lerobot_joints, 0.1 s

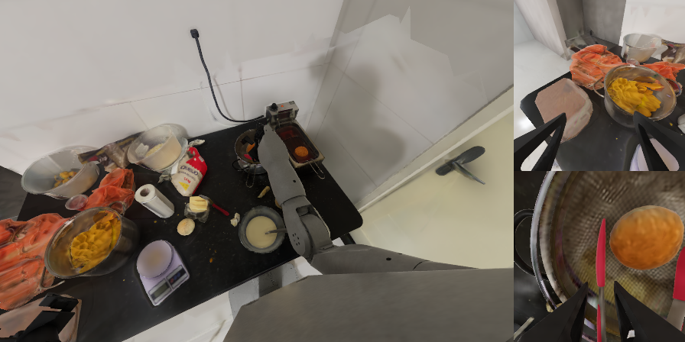R joints -26 9 -8 67 85 -51 78, 692 -151 109, 18 12 -98, 57 -82 0, 35. L joints -33 -1 40 -131 28 36 -17, 292 588 285, 64 64 -42, 71 -71 0, 89. Torso joints -123. Base. Head -20 58. Camera 178 36 834, 51 -19 -84, -34 -94 0
{"right_j1.pos": -26.4, "right_j2.pos": 9.4, "right_j3.pos": -7.5, "right_j4.pos": 66.7, "right_j5.pos": 85.1, "right_j6.pos": -51.4, "right_j7.pos": 77.7, "right_grip.pos": 39, "left_j1.pos": -33.4, "left_j2.pos": -1.0, "left_j3.pos": 39.9, "left_j4.pos": -130.7, "left_j5.pos": 28.1, "left_j6.pos": 36.3, "left_j7.pos": -17.5, "left_grip.pos": 99, "t1.pos": -122.5, "forward.pos": 0.0, "left.pos": 0.0, "turn_left.pos": 0.0, "pan.pos": -19.9, "tilt.pos": 57.6}

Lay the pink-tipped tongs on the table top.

{"right_j1.pos": -26.4, "right_j2.pos": 9.4, "right_j3.pos": -7.5, "right_j4.pos": 66.8, "right_j5.pos": 85.1, "right_j6.pos": -51.5, "right_j7.pos": 77.9, "right_grip.pos": 31, "left_j1.pos": -33.4, "left_j2.pos": -1.0, "left_j3.pos": 39.9, "left_j4.pos": -130.7, "left_j5.pos": 28.1, "left_j6.pos": 36.3, "left_j7.pos": -17.5, "left_grip.pos": 99, "t1.pos": -122.5, "forward.pos": 0.0, "left.pos": 0.0, "turn_left.pos": 0.0, "pan.pos": -19.9, "tilt.pos": 57.7}
